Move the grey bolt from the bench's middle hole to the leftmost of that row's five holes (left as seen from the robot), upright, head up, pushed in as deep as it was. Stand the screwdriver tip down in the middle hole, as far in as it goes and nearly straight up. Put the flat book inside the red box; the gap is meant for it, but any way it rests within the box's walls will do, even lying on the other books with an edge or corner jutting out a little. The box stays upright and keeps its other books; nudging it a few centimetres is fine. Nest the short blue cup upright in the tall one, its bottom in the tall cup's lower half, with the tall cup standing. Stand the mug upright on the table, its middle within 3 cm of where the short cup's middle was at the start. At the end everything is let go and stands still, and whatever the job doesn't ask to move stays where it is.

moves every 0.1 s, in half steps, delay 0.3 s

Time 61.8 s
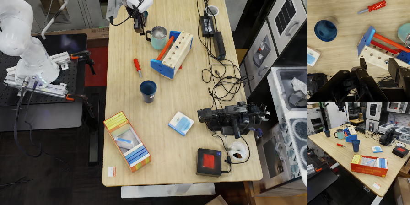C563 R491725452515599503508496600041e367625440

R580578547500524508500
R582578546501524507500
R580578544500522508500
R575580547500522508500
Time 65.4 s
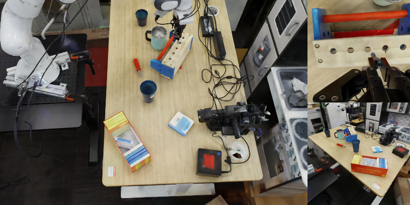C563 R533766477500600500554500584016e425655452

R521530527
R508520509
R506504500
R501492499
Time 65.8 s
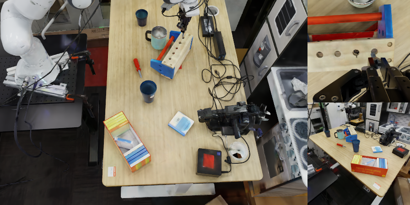C563 R541771493500600500554500584016e431667459

R499494499
hold
hold
hold
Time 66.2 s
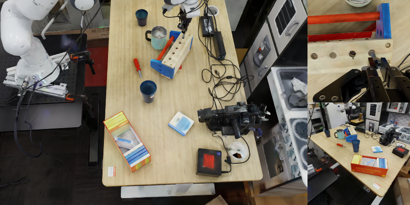C563 R542772494500600500554500584016e433670460

hold
hold
hold
hold
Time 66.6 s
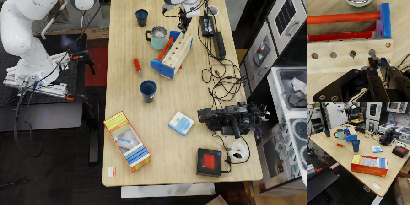C563 R542772494500600500554500584016e432670459

R500508500
R500516500
R503526500
R503530500
R503536500
R503538500
R503532500
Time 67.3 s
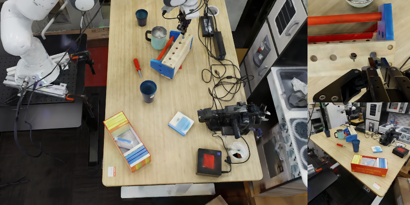C563 R541776493500600500554500584016e433671460

R504522501
R504508501500500500514
R503504500500500500514
R503502500500500500514
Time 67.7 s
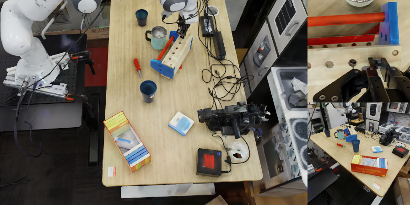C563 R541782493500600500554500584016e434674460

R503502500500500500507
hold
hold
hold
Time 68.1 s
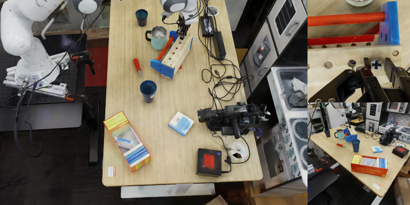C563 R542783494500600500554500584030e434674460

R496476504500496500493
R490452510500492500493
R457450534499484501495
R429470556499476501500
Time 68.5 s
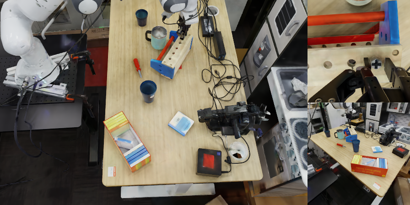C563 R542783494500600500554500584029e434674460

R412498573500474500500
R413502574501476499500
R413506569501476499500
R410510574499476499500
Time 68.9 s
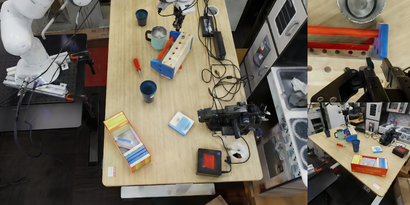C563 R533775503499600500542501591022e429665462

R408514577499476499500
R410512577500476500500
R412512573501476499500
R412512573501476499500
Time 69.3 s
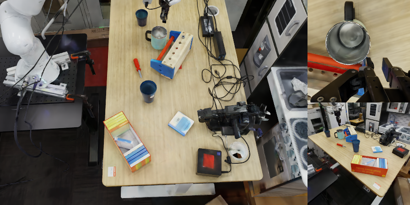C563 R514777519499600500525500597022e422657466

R413512572500476497500
R418510570500478500500
R436508552500484500500
R453506538500488500500
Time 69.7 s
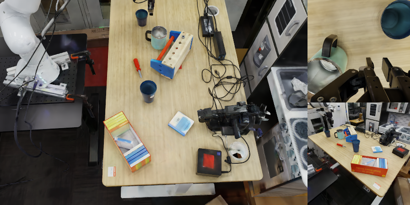C563 R496780535500600500506500600022e416654471

R474504520500492497500
R483500514
R493500504
hold
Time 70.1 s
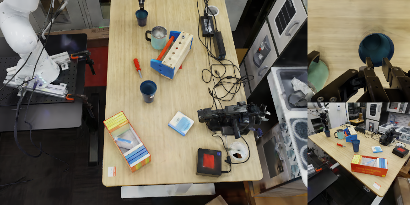C563 R483781546499600500495500600022e413653474

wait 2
R501526499
R504552499
R506568500
R507564504
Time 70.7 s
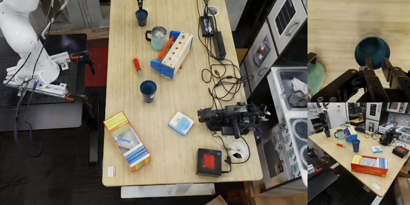C563 R482782547500600500494500600022e413653475

R504542504
R503534503
R501520501500498500540
R501510501500498500540
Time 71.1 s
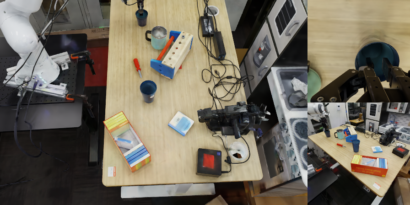C563 R482794547500600500494500600022e416659478

R503500503500500500540
R501500501500500500536
R500500500500500500531
R500500500500500500531
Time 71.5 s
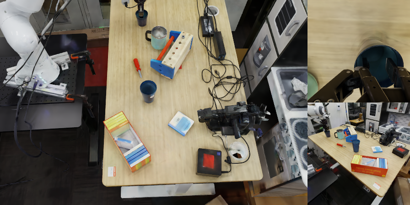C563 R483798547500600500493500600037e418661479

R500470500500500500531
R500442500500500500531
R499400482499500501531
R496384465500500503531
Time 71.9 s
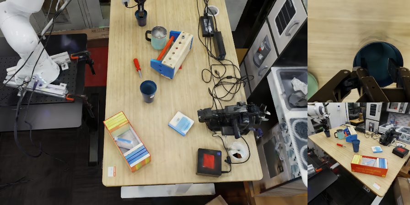C563 R483797547500600500494500600040e417660478

R502392434501500501531
R502408414501500501531
R502436394500500500531
R502448388501500501531
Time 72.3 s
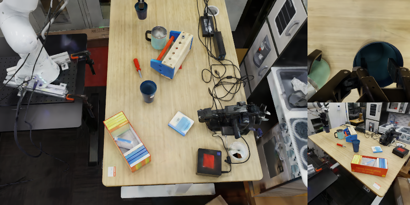C563 R484777543500600500494500600040e411650472

R503466381501500501531
R508476377501500501531
R506488376501498499531
R505494377501498499531
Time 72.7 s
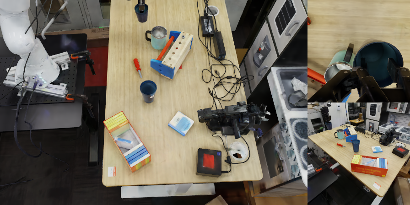C563 R485764524500600499494501600040e403639462

R505500377501500499531
R509500376500500500531
R509500376500500500531
R508500377501500499531
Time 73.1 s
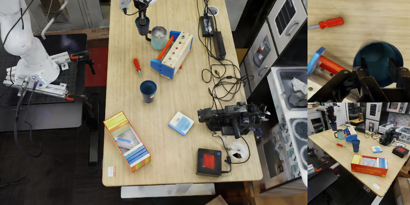C563 R487761494500600500494500600040e396633452

R506502378503500500530
R508502377503500500531
R511502377500498500530
R509500378500498500530
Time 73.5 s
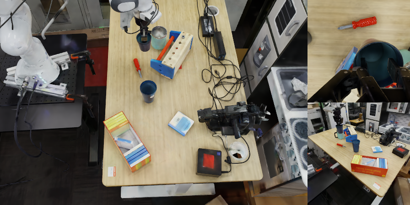C563 R489762467500600499494501600040e393630445

R506502378500500500530
R509502376501500499530
R510502391501500499530
R510504408500500500530
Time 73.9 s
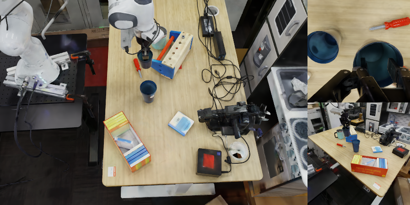C563 R491762444500600499493501600040e393630440

R509502443500500500530
R504500465501500501530
R503500480501498501530
R502500482500498500530
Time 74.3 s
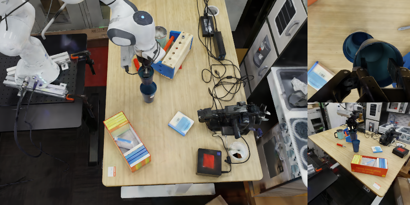C563 R493762419500600499494501600040e395631435

R503502489501500499530
R501500499501500499530
R501500501500500500530
R501500501500500500530
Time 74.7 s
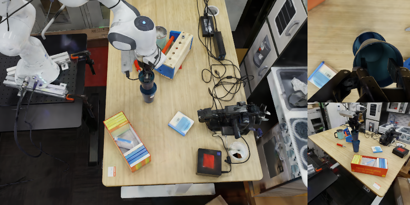C563 R493762415499600500493500600040e396632434

R500500500500500500530
R500500500500500500530
R500500500500500500530
R504528499500500500530
R508556500500500500530
R508578500500500500530
R506574500501500499530
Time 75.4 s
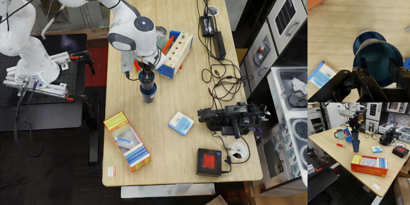C563 R493762414500600500493500600040e396632434

R503566500501500499530
R500568500500500500530
R501572501499500499530
R504568501500500497530
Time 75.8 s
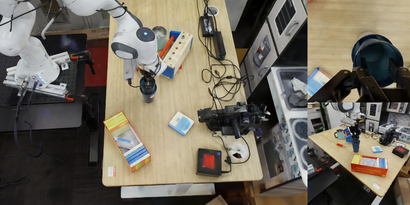C563 R494777414499600500493500600040e406637433

R503546500501500499530
R501528499500500500530
R503508500500500500496
R501504501
